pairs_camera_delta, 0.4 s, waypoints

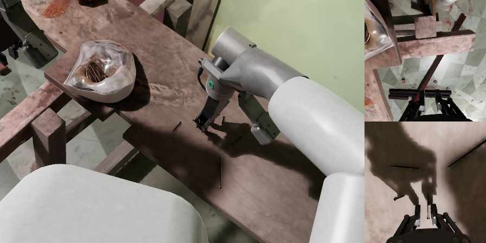R 53 6 1013, -16 48 86, -62 63 -47, 18. L -336 -124 896, -17 49 86, -62 62 -47, 18. Camera 876, 17 -49 -86

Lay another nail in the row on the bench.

R: position x=-4 y=+2 z=-1 rotation rx=-0.2 ry=-0.4 rz=+0.4 grip=+1 | L: position x=+0 y=-1 z=+0 rotation rx=+0.0 ry=+0.0 rz=-0.1 grip=+1
